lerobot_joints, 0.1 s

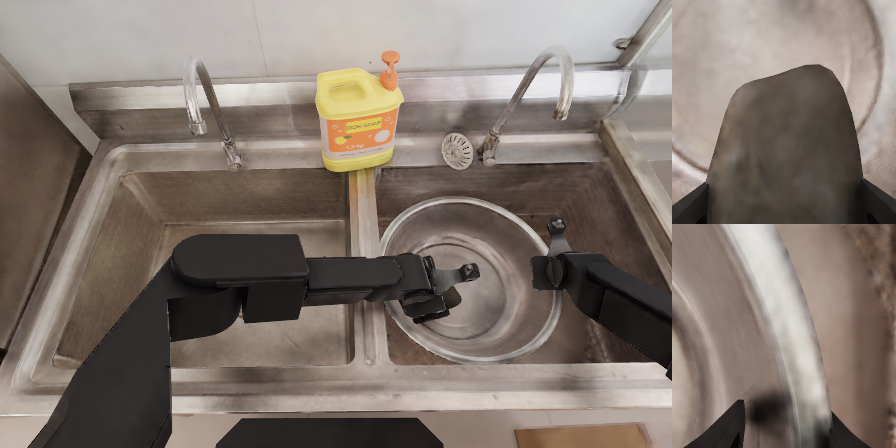R joints -57 62 93 -79 -85 -26 37, 448 -480 96, 33 -18 -93, -6 -98 17, 34. L joints 65 9 -105 65 67 2 -47, 398 -220 118, 13 -40 -91, -98 -17 -7, 69. Camera 154 -41 836, 50 1 -87, -1 -100 -2
{"right_j1.pos": -57.0, "right_j2.pos": 61.9, "right_j3.pos": 92.8, "right_j4.pos": -79.5, "right_j5.pos": -84.8, "right_j6.pos": -25.9, "right_j7.pos": 37.2, "right_grip.pos": 34, "left_j1.pos": 65.1, "left_j2.pos": 8.9, "left_j3.pos": -104.6, "left_j4.pos": 65.3, "left_j5.pos": 67.0, "left_j6.pos": 1.7, "left_j7.pos": -46.7, "left_grip.pos": 69}

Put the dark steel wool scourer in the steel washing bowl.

{"right_j1.pos": -56.9, "right_j2.pos": 61.9, "right_j3.pos": 92.6, "right_j4.pos": -79.9, "right_j5.pos": -85.0, "right_j6.pos": -25.3, "right_j7.pos": 36.7, "right_grip.pos": 29, "left_j1.pos": 65.2, "left_j2.pos": 8.8, "left_j3.pos": -104.5, "left_j4.pos": 64.6, "left_j5.pos": 67.6, "left_j6.pos": 3.6, "left_j7.pos": -51.7, "left_grip.pos": 66}
